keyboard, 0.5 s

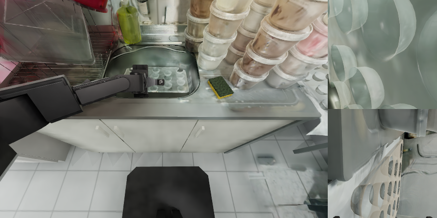R 558 338 130, -12 25 96, -3 -97 24, 54. L -106 467 424, -1 72 69, -1 69 -72, 100. Base. Camera 398, 0 87 49, 100 0 0

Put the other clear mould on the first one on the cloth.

R> a7 r2 s1 q1 L> d9 r12 s1 i8 e1 x1
